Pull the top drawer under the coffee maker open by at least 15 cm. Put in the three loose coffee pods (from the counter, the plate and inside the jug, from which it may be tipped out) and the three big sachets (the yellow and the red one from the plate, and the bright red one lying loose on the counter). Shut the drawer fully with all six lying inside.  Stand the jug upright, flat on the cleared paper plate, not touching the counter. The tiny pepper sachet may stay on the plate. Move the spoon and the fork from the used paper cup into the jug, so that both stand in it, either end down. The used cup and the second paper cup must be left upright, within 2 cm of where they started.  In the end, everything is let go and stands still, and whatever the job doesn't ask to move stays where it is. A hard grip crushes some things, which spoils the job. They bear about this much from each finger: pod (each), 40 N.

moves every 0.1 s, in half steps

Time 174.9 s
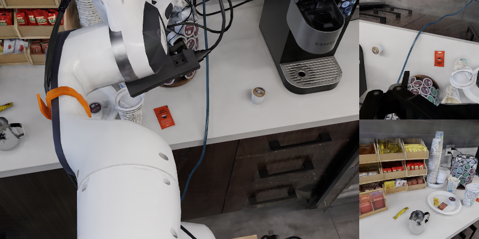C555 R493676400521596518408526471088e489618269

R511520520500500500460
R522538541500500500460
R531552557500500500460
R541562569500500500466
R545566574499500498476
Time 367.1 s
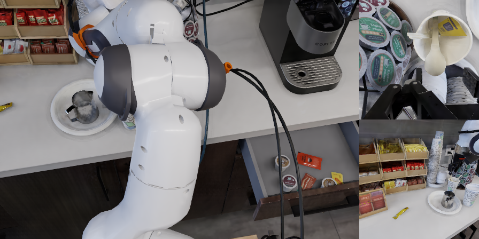C555 R455737483507597525405514473059e493630365

R497540522503506501500
R497536524
R498534528
R499532530
R497528530
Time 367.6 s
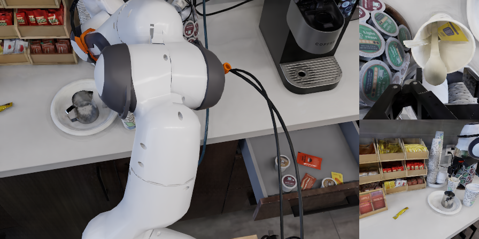C555 R455741483507597524404513474059e493631367

R495528531
R496528533
R495526531
R495522531
R497518528
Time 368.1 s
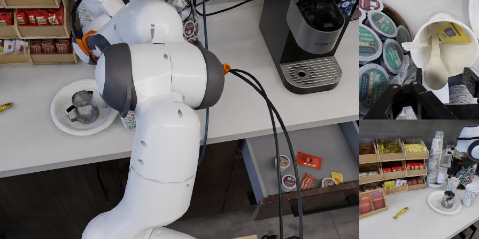C555 R455744483507597524404513474059e493633368

R497514528
R496512527
R496512527
R495512523
R497510516
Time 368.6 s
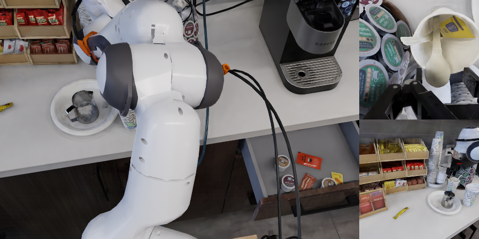C555 R455745486507596526404514475059e493634369

R499506511
R499502504
hold
R503500495
R503500495
R503498495
R503500495
R503498495
R503498495
R503500495
R503498495
R503498495
R503500495
R503498495
R503498495
R503498495
R503500495
R503500495
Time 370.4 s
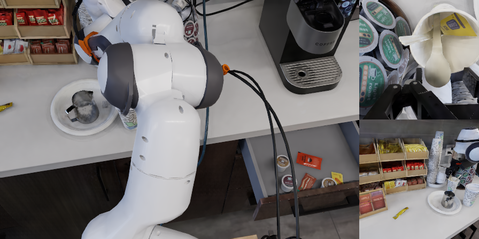C555 R454746487507596526404513475059e493635371

R501500496
hold
hold
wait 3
R500498500
R500496500
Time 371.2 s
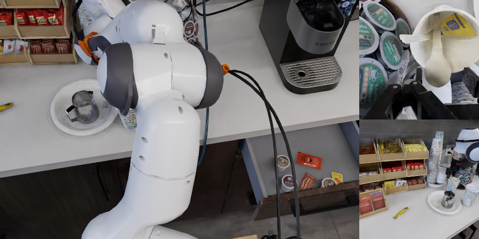C555 R455746487507596526404514475059e493635370

R500496500500500500460
R500496500500500500460
R498496501500500500460
R498498501500500500460
R498500501498500501464
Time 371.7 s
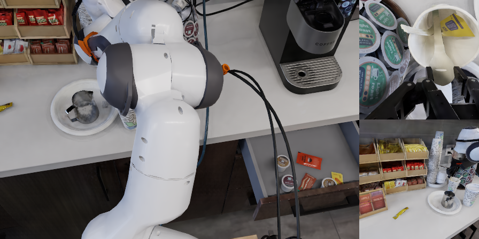C555 R455745487507596527404514475033e493635370

R498500501498500501467
R498500501498500501467
R498500501498500501467
hold
hold
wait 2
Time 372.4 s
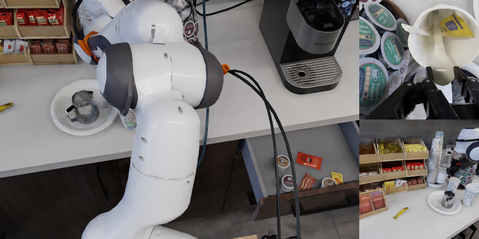C555 R455745487507596526404514475033e492635370

R498480501
R499460503
R499434503
R499416503
R501382502
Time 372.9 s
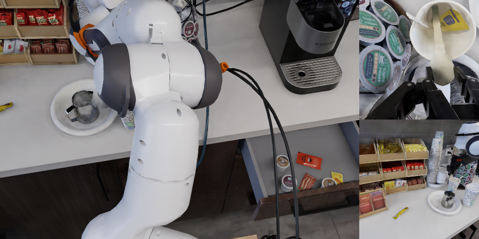C555 R454738487507597525404513475033e492632367

R503356501
R504338499
R504330494
R480352471507498502490
R458380448510498505490
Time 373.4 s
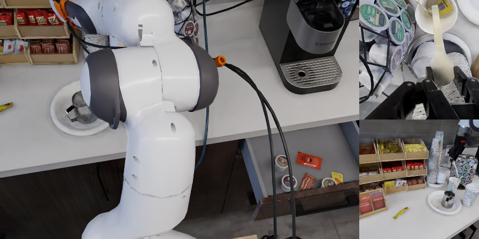C555 R451709486506596527404513475033e489624358

R444430432512500505490
R445470419511500503490
R450494417513502502490
R452514423516504503490
R453522427518504505490
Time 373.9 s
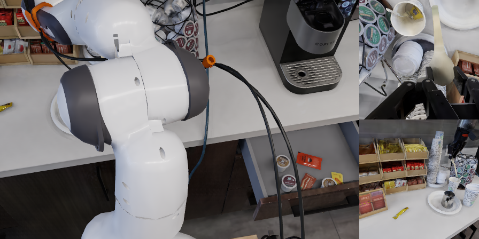C555 R437703473503595531404511474033e484616346

R454526429518504505490
R453530431519504507490
R457528438516506505490
R463526445516506505490
R471520457514504504490
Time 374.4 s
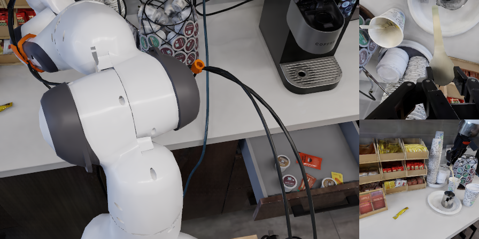C555 R427709461500593536404510475033e481613338

R477514468514502504490
R482510476513502502490
R486506482513502502490
R487506485513502500490
R487504487513502500490
